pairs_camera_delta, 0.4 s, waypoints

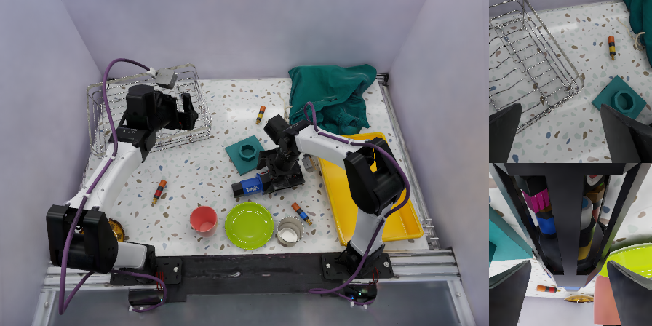R 67 54 1012, -18 51 84, 28 85 -45, 85. L -185 -149 920, 32 -52 79, 95 18 -26, 86. Camera 961, 0 -49 -87

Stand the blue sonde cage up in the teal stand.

R: position x=+3 y=+12 z=+16 rotation rx=-1.9 ry=+1.0 rz=-1.0 grip=+1 | L: position x=+0 y=+0 z=+0
